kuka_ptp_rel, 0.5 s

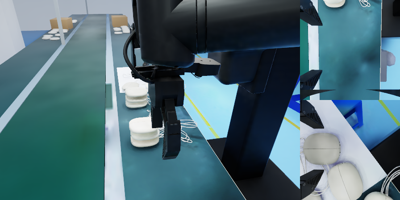R joints -68 -105 102 -121 32 -27 54, 215 -423 16, 1 0 -100, 59 80 1, 104. L joints -124 75 -126 -99 -11 -67 -76, 341 390 175, 1 3 -100, 1 100 3, 108. Camera 438 744 492, -17 -87 -47, -98 19 1

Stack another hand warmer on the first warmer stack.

R: PTP_REL {A1 0.40, A2 1.12, A3 0.98, A4 0.94, A5 0.73, A6 0.95, A7 -1.23}
R: GRIP(73.9)
L: GRIP(107.5)
